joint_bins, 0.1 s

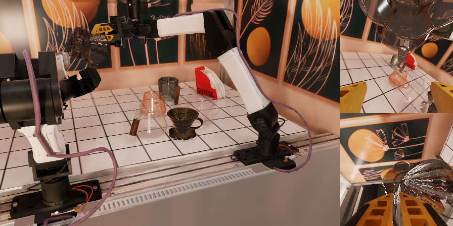R joints 36 126 117 3 -76 89, 355 138 334, -34 94 -2, -8 -5 -100, 5. L joints -1 48 7 47 41 -27, 267 189 217, 74 -67 8, -64 -66 39, 80. Camera -615 256 467, 86 -33 -39, -36 -93 1

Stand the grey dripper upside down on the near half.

128 128 128 129 127 129 0 122 137 132 132 121 130 212
